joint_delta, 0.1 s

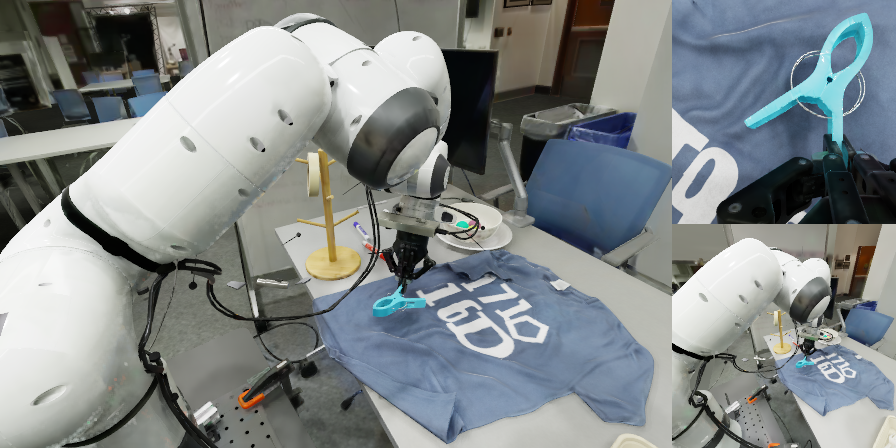R joints -9 56 35 -88 -32 108 12, 550 179 60, -38 -17 -91, -42 91 1, 6. Camera 87 -339 619, 44 76 -48, 84 -53 -7

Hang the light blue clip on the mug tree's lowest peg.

R512455506440440499471494
